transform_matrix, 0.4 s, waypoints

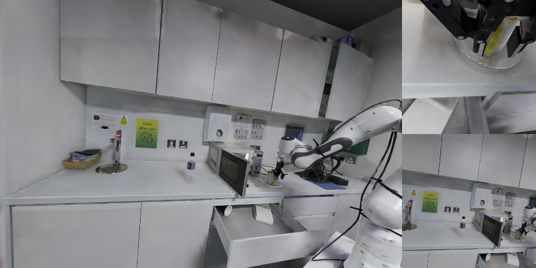R 447 -80 118, 21 -37 -90, -43 -86 26, 34. Camera -28 909 466, 86 -50 -10, -49 -86 11
matrix: 0.877 -0.433 0.210 0.447 -0.338 -0.864 -0.373 -0.080 0.343 0.256 -0.904 0.118; gripper: 0.034

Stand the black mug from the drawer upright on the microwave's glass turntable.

matrix: 0.841 -0.438 0.316 0.440 -0.309 -0.870 -0.383 -0.030 0.443 0.224 -0.868 0.095
